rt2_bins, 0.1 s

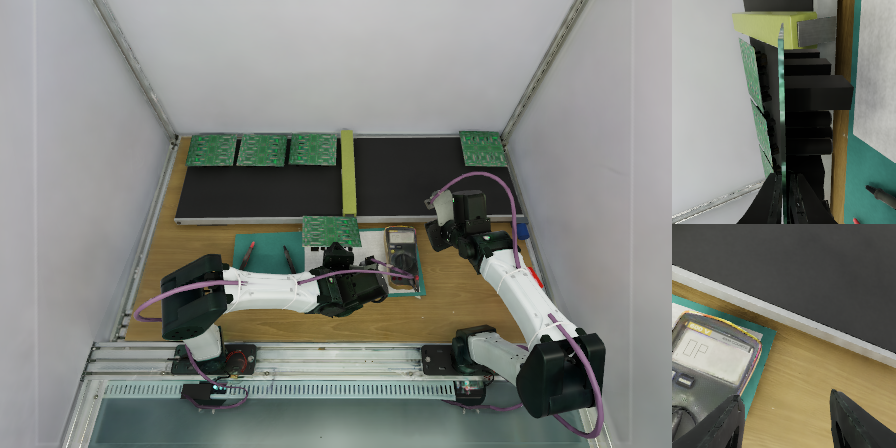R 302 -248 156, 65 13 -75, 36 -92 15, 41. L 240 8 150, 92 6 -39, -40 7 -91, 2. Camera -164 7 950, 51 0 -86, 0 -100 0

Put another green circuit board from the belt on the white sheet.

0 125 131 128 130 129 127 139 127 122 125 124 127 128 255
